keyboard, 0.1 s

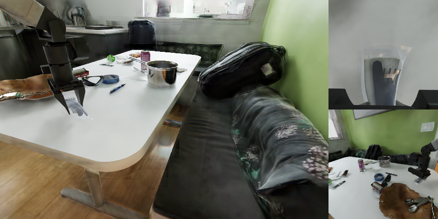R -288 266 464, 1 100 0, 77 -1 64, 35. Camera 299, 2 48 87, 100 -4 0

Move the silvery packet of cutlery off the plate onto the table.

> f3 x6
